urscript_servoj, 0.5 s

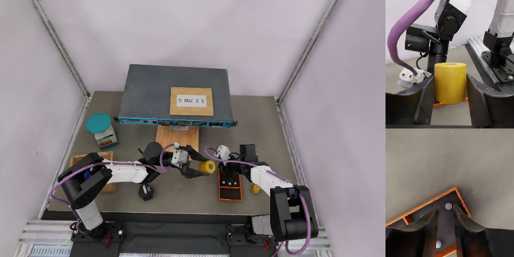R joints 7 78 32 -13 -31 -46, 266 -206 40, 36 57 -74, 87 -49 5, 23. L joints -48 101 46 67 51 1, 199 -111 224, -17 -98 13, -97 15 -17, 46. Camera -140 -46 964, 57 -1 -82, 2 -100 3
servoj([0.1177, 1.3570, 0.5543, -0.2279, -0.5422, -0.8050]) # right
rq_move(188) # right
servoj([-0.8461, 1.7661, 0.7944, 1.1718, 0.8985, 0.0161]) # left
rq_move(122) # left

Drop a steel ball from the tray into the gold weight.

servoj([0.1160, 1.4707, 0.5987, -0.2271, -0.5298, -0.8029]) # right
rq_move(190) # right
rq_move(255) # left
